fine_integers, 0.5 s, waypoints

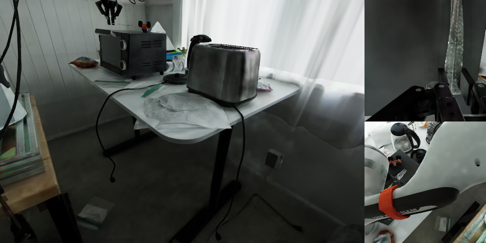R 503 425 244, -5 2 -100, -100 -7 4, 19. Camera 119 -658 250, 56 67 -48, 78 -63 3
50311,42548,24382,22891,-21242,-712,1896

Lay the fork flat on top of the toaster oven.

51364,43264,22049,22735,-21658,-72,0
